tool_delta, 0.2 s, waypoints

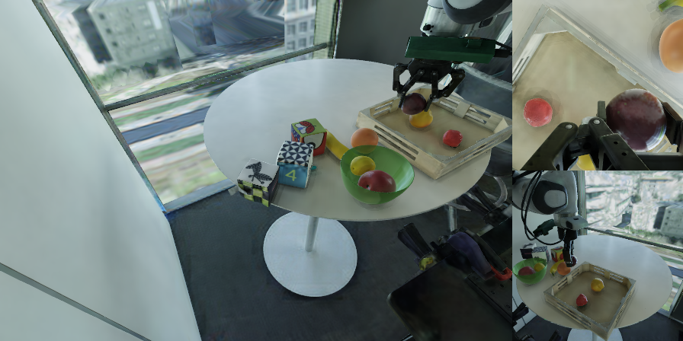R 371 360 556, 0 100 -1, -89 0 46, 54. Camera 496, -6 71 70, 100 9 0

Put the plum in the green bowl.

R597507492500499543460
